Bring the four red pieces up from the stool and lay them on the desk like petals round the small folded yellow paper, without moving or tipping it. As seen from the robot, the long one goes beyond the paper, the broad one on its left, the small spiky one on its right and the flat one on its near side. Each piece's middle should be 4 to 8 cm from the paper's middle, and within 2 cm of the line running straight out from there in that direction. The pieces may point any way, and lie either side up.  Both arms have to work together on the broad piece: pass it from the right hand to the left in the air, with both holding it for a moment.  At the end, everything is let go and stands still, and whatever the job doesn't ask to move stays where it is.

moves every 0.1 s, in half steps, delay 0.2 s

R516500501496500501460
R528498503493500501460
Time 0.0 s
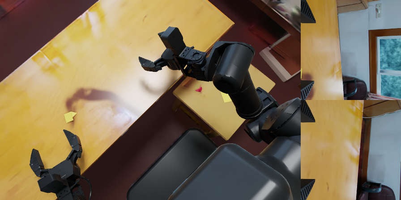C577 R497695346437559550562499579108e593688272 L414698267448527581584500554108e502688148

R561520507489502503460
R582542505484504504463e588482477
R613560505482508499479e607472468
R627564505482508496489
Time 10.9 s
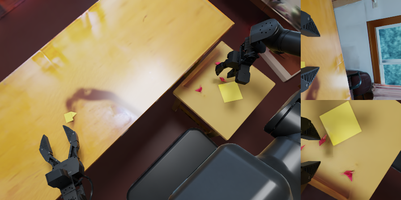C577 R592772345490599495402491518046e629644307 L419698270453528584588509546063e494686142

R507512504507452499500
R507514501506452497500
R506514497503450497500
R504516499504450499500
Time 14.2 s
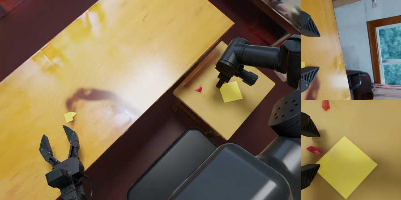C577 R598792345517598509445517418059e612660309 L419698270453528584588509546063e494686142

R499500501503516500486
R496498501503526500489
R500498503504534499500
R497500503506534500500
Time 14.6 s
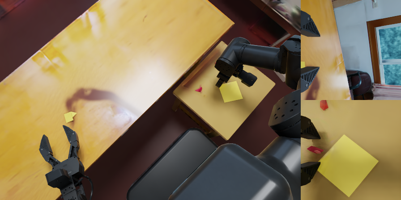C577 R597792345518598509439518423048e612660309 L419698270453528584588509546063e494686142

R499500501503532500500
R500500500503526500500
R500498503503522500500
R500500500503516500500
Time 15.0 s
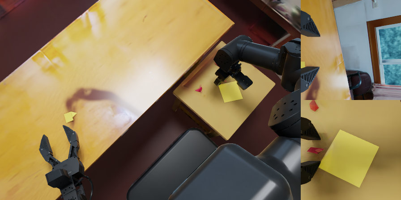C577 R597792345521598507424521439045e611663307 L419698270453528584588509546063e494686142

R499500501503512500500
R499500499500506500500
hold
hold
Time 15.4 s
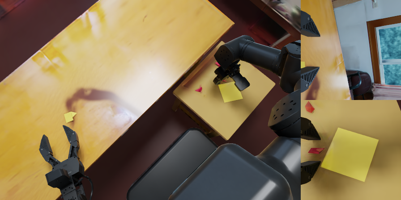C577 R597792345522597507418522448045e611663306 L419698270453528584588509546063e494686142

hold
hold
R497500500500502500460
R497500500500502500460
R497500500501500501470
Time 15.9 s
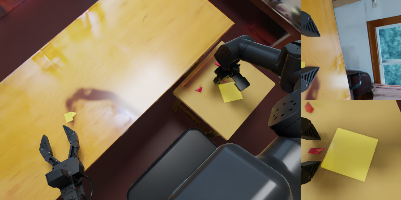C577 R597792345522597507417522448040e610663307 L419698270453528584588509546063e494686142

R500500500500500500490
R503500500500500500495
R501500501500500500495
R500492500500500500495
